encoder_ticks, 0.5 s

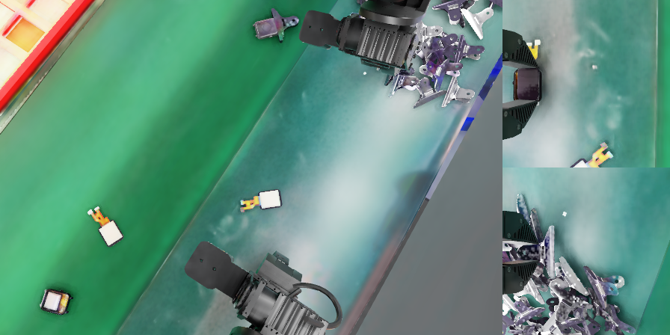R joints -109 -38 145 -101 -166 38 -69, 318 -341 44, -23 -50 -83, 23 -86 46, 21. L joints -81 57 -107 -126 150 13 72, 310 142 24, 0 0 -100, 1 -100 0, 41. Camera 366 102 707, 10 -16 -98, -84 -54 0
810,1611,3700,898,154,2485,1263,21,1132,2701,836,612,3755,2200,2865,41

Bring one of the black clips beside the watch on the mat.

810,1611,3700,898,154,2485,1263,14,1137,2707,831,592,3749,2188,2866,38
